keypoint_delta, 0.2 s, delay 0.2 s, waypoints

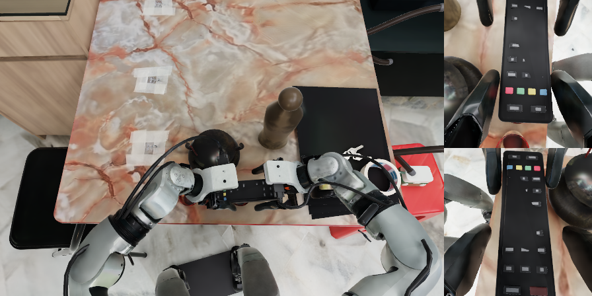R 91 654 155, -71 70 -7, -9 1 100, 69. L 21 658 147, 64 77 6, 11 -2 -99, 51. Camera 1080, 0 93 36, 100 0 0

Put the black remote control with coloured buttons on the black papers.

R502504499497502561509501437 L500500501495501541504499460
